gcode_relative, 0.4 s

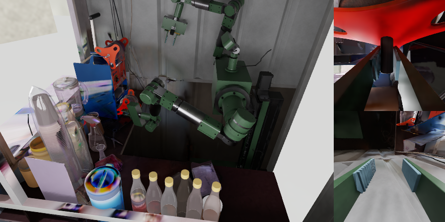R 375 -377 435, 26 -2 -96, 96 0 26, 49. L 633 -44 65, 86 -45 -22, -24 1 -97, 17. Camera 185 1125 905, 11 -82 -56, -99 -14 0

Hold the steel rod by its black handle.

T1 G91 G1 X0.0 Y0.0 Z0.0 A0.0 B0.0 C0.0 S47.6
T2 G91 G1 X-37.5 Y-1.4 Z42.4 A-0.1 B0.0 C-0.2 S0.0
